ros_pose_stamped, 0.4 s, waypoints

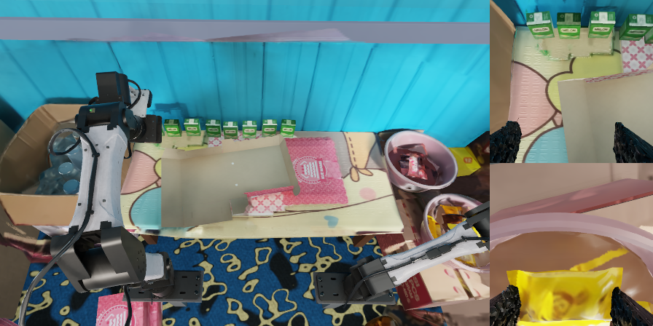R 141 -694 60, 0 3 -100, -98 22 1, 61. L 338 306 264, 57 0 -82, 0 -100 0, 64. Camera -147 49 854, 55 -1 -83, 1 -100 1
right_pose: {position: {x: 0.1414, y: -0.6942, z: 0.0603}, orientation: {x: -0.624, y: 0.781, z: 0.013, w: 0.009}}
right_gripper: {position: 0.0613}
left_pose: {position: {x: 0.3378, y: 0.3056, z: 0.2642}, orientation: {x: -0.954, y: 0.000, z: -0.301, w: 0.002}}
left_gripper: {position: 0.0644}

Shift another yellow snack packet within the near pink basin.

right_pose: {position: {x: 0.1399, y: -0.6994, z: 0.0464}, orientation: {x: -0.626, y: 0.780, z: 0.004, w: 0.003}}
right_gripper: {position: 0.0590}
left_pose: {position: {x: 0.3378, y: 0.3056, z: 0.2642}, orientation: {x: -0.954, y: 0.000, z: -0.301, w: 0.001}}
left_gripper: {position: 0.0638}
